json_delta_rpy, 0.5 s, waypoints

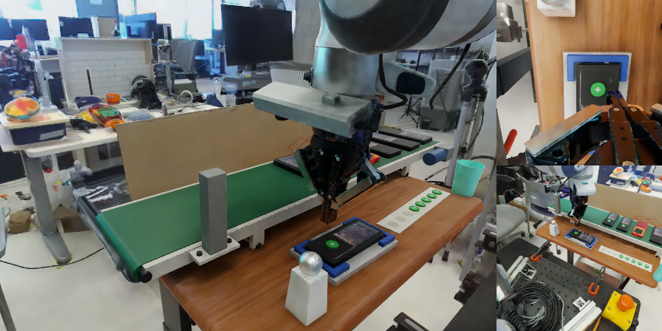R 503 96 69, 2 1 -100, 100 5 2, 1. Camera 251 422 295, 75 -55 -37, -59 -81 2

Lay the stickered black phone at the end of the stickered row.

{"arm": {"position": {"x": -9.8, "y": -35.4, "z": -7.8}, "rotation": {"roll": -0.9, "pitch": 1.4, "yaw": -1.1}, "grip": 0.72}}
